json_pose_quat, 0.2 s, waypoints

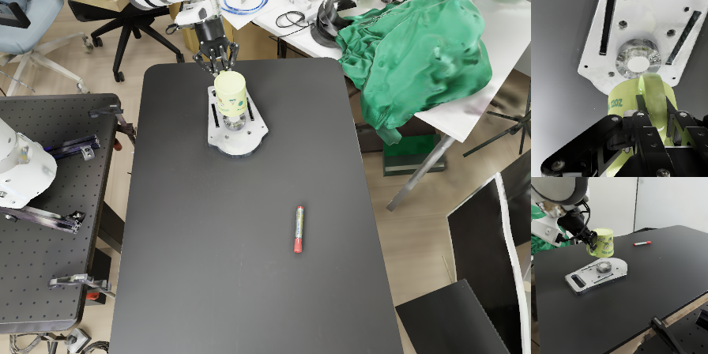R 506 264 157, 18 -48 -86, 93 36 0, 17. Camera 582 -455 927, 3 46 -89, 100 -6 0
{"arm": {"position": [0.506, 0.264, 0.157], "rotation": [0.221, 0.546, 0.794, -0.152], "gripper": 0.017}}

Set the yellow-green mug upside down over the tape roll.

{"arm": {"position": [0.507, 0.265, 0.129], "rotation": [0.219, 0.548, 0.792, -0.156], "gripper": 0.000}}
